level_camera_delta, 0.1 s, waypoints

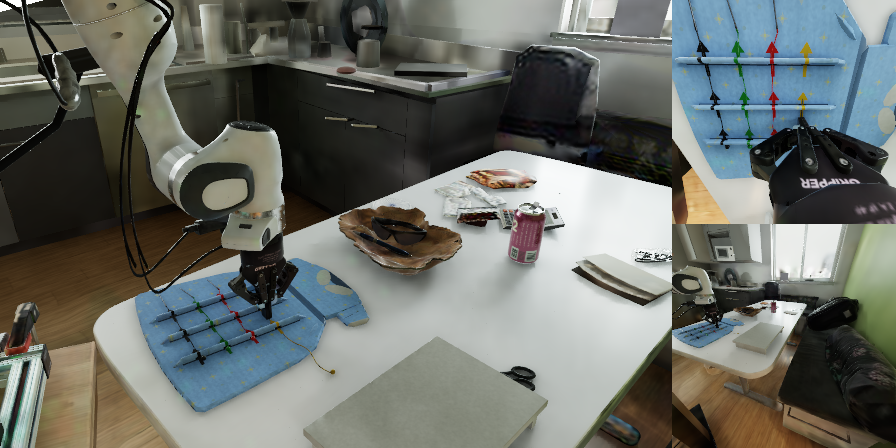R -126 553 774, 0 100 1, 84 -1 54, 1. Camera 572, 0 44 90, 100 0 0

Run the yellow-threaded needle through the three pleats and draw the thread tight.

R492500513499500501499
